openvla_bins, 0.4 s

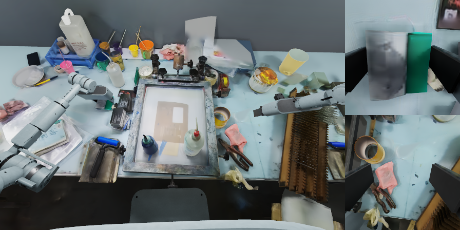R 403 -13 704, -6 13 99, 99 -11 7, 87. L -393 -85 957, 0 20 98, 100 2 0, 82. Base. Head -2 61. Camera 827, 1 -49 -87

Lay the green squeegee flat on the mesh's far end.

128 128 128 128 128 128 255 135 99 73 128 131 134 221 128 128 128 128 128
